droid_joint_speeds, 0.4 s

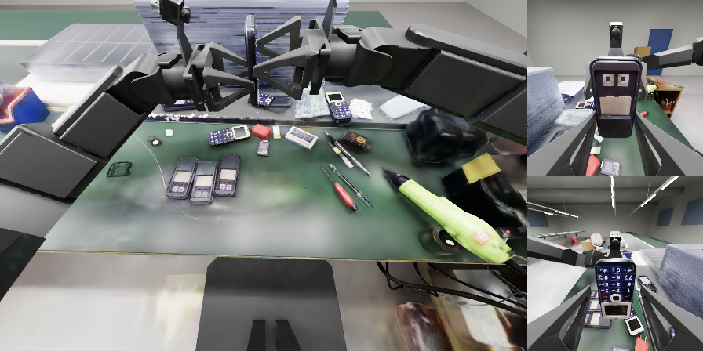R joints -71 38 76 -100 -78 30 6, 514 26 244, 0 100 0, 100 0 0, 75. L joints 46 -38 -43 95 77 -49 -25, 515 51 214, 0 -100 1, -100 0 0, 53. Torso joints 120. Base. Camera 219 24 382, 50 0 -87, 0 -100 -1

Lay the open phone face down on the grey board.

[0.00, 0.00, 0.00, 0.00, 0.00, 0.02, 0.00, 0.24, 0.01, -0.05, -0.01, -0.01, 0.05, -0.11, -0.02, 0.87, 0.000, 0.000, 0.000, 0.000]
